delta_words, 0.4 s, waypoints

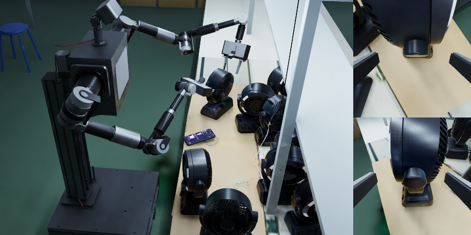R 160 1063 1847, 51 44 74, 79 9 -60, 81. L 316 1060 2044, -24 88 -41, -79 8 61, 82. Camera 1284, 0 56 83, 100 0 0

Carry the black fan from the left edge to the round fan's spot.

R right 20 down 54 away 15 tipaway 0 close 16 L left 11 down 53 near 6 ccw 1 close 17
